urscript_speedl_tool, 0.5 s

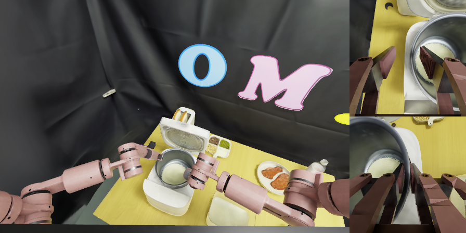R 94 788 382, 8 86 51, 90 16 -40, 10. L -93 744 459, 19 87 46, 93 -1 -36, 41. Base. Camera 975, 0 71 70, 100 0 0

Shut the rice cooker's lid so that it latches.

speedl(in_tool([0.001, 0.001, -0.016, 0.06, -0.02, 0.08]), a=5) # right
rq_move(255) # right
speedl(in_tool([0.035, -0.020, -0.037, -0.05, 0.06, 0.09]), a=5) # left
rq_move(161) # left
set_base([0.000, 0.000, 0.000])
